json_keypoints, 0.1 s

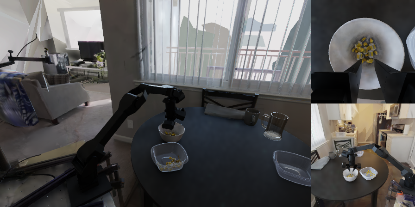R 509 116 95, 14 4 -99, -77 -62 -13, 23. Camera -36 -511 617, 52 75 -41, 83 -56 0
{"arm": {"points": [492.3, 111.3, 214.2, 525.3, 129.2, 98.2, 491.8, 102.2, 92.6]}}

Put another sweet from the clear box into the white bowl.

{"arm": {"points": [487.5, 106.5, 226.5, 519.8, 123.8, 110.1, 485.8, 95.8, 104.9]}}
